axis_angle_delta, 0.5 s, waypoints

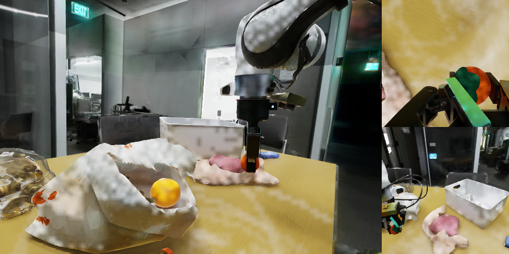R 315 8 116, -4 -7 -100, -52 85 -4, 41. Camera 84 473 267, 69 -71 -13, -71 -70 7

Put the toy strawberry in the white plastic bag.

position: 6.1 17.5 -0.3; rotation: 0.70 -0.58 0.43 9.8; gripper: 0.1
